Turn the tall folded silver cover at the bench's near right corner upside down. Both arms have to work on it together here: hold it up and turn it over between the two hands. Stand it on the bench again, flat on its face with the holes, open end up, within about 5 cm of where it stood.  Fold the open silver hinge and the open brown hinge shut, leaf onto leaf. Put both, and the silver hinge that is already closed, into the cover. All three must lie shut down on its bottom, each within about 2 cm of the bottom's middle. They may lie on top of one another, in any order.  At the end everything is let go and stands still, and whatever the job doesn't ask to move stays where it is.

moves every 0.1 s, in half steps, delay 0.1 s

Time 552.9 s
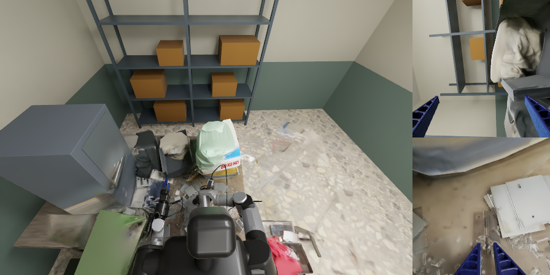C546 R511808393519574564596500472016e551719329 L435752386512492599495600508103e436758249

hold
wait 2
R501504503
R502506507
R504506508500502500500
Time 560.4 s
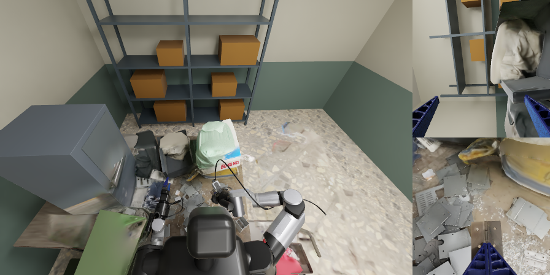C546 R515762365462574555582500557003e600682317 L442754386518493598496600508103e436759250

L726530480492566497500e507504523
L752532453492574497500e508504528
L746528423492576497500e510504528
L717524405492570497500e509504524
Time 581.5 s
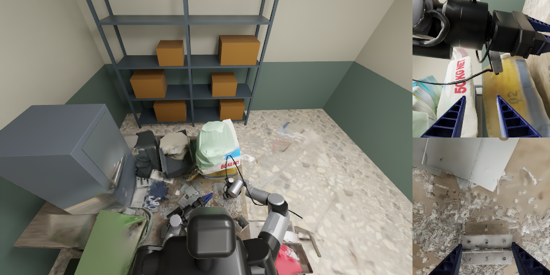C546 R546803376491598520597504524057e589706323 L513763364582500557500600500038e439760257

R467414498467552510500
R457408503464558513500
R460410501464562513500e458488526
R460410499462562513500e457490522
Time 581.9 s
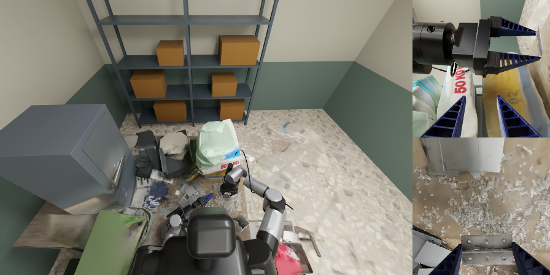C546 R539786374487599497597512481057e583701328 L513763364582500557500600500038e439760257

R457410496461562515500
R458410499461562515500
R459412497461562515500
R461422496467554512500
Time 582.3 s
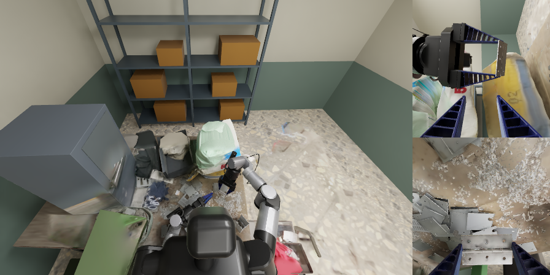C546 R529768371471593477577509437057e576698331 L513763364582500557500600500038e439760257

R463432496471546511500
R461454489480534508500
R463472484488522504500
R463490477495508503500
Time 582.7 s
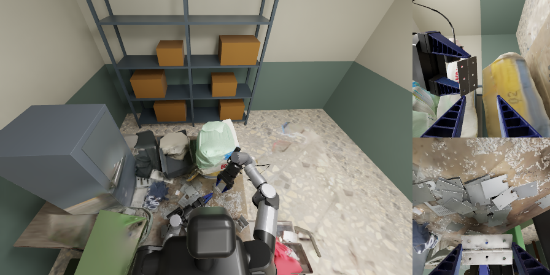C546 R522758369459587472557500418057e575696332 L513763364582500557500600500038e439760257

R461502477
R469508479
R478510484
R488514492
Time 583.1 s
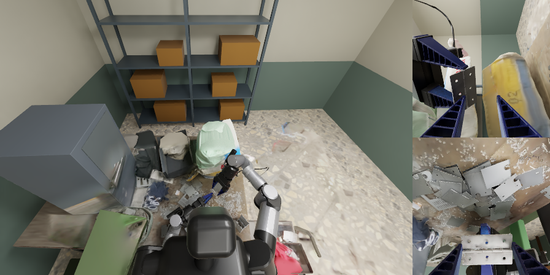C546 R516759365459587472557500418057e577698331 L513763364582500557500600500038e439760257

R492516493
R488516492e502498501
R484512491e500496500
R486508491
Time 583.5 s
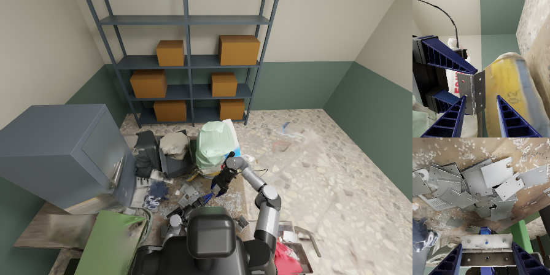C546 R513762363459587472557500418057e578699331 L513763364582500557500600500038e439760257

R486508491
R485510489
R484510486
R492506493
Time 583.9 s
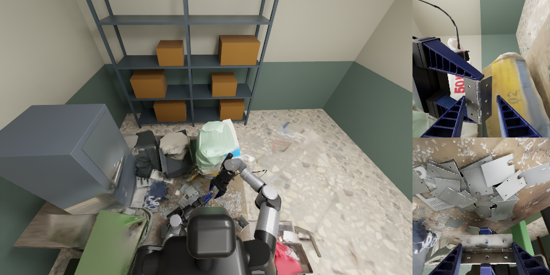C546 R510764361459587472557501418057e578699330 L513763364582500557500600500038e439760257

R496502499
hold
hold
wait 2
L500500500500502500462
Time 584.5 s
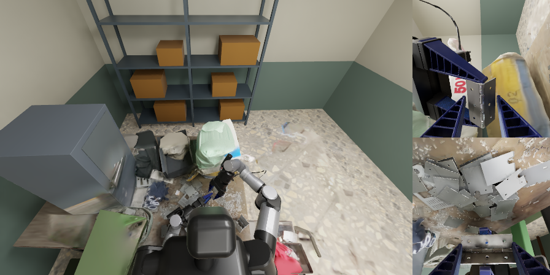C546 R510765361459587472557501418057e578700330 L513763364582500557500600500038e438760257

L500500500500502500462
R500500500500500500508 L500498500500500500472
L498502499500500500488
L498500499500500500495
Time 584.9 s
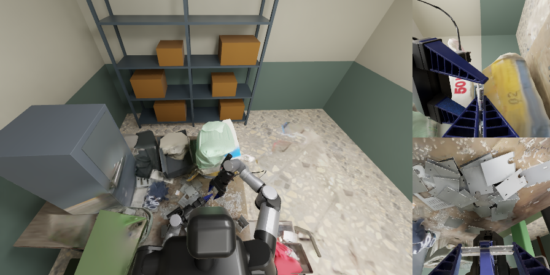C546 R510765361459587472557501418058e578700330 L513762364582500557500600500006e438760258

L500500500498500499495
L500500500500500500495
hold
hold
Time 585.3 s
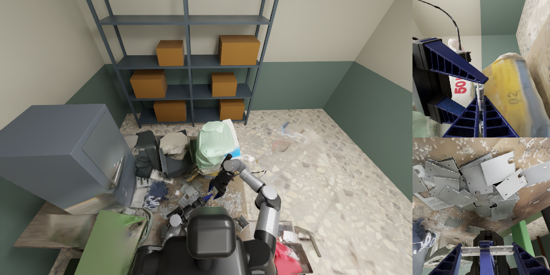C546 R510765361459587472557501418058e578700330 L513762364582500557500600500006e438760258

hold
hold
R500500500499500502490 L500502500500500500533
L500502500500500500533
L500500500500500500525
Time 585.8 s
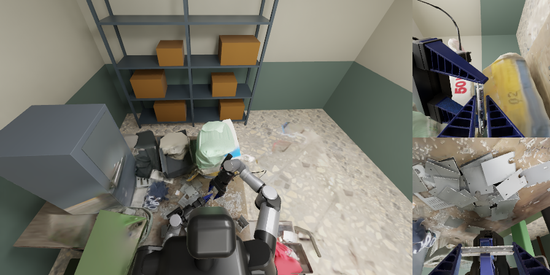C546 R510765361458586472557501418058e578700330 L513763364582500557500600500033e438760258

L500500500500500500506
hold
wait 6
R519500513
R538500525
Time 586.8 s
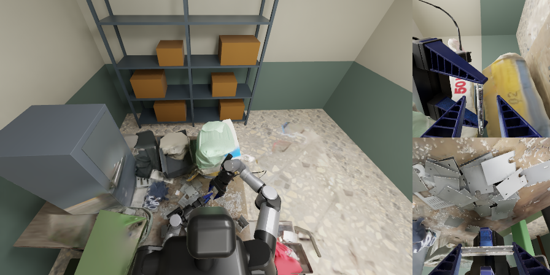C546 R511765361458586472557501418058e578700330 L513763364582500557500600500038e438760258

R553502530499502496490
R556504527500502494490
R565520494500498481490
R572532461502496469490
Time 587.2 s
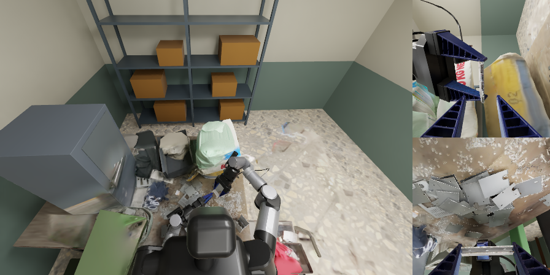C546 R523766366463589472557497418058e579698330 L513763364582500557500600500038e438760258

R583542433501492458490
R591550421503490453490
R593552415501488452490
R593550415501490452490
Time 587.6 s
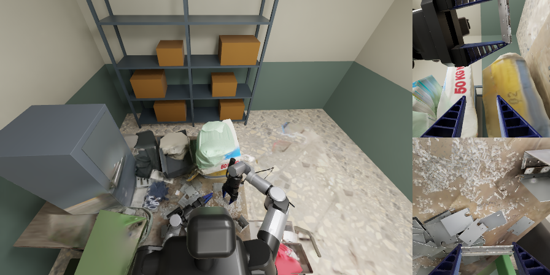C546 R542775351495596472557480420058e588696326 L513763364582500557500600500038e438760258

R581544426501492458490
R570536435501492466490
R549524455499494477490
R533518469499494483490
